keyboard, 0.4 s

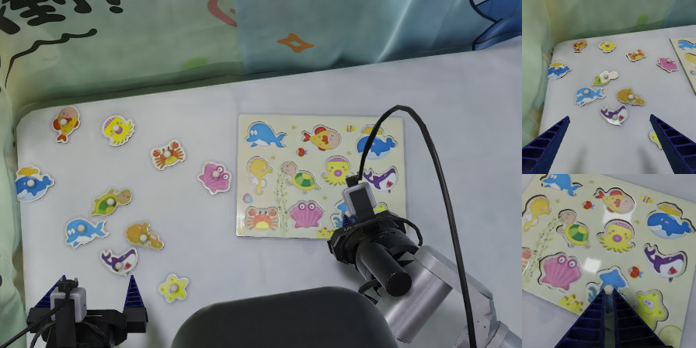R 154 1114 208, -22 80 56, 93 0 37, 11. L -252 1018 89, -1 56 83, 100 2 0, 103. Camera 1134, 0 97 25, 100 0 0

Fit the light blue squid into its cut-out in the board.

R> a1 r1 w1 z15
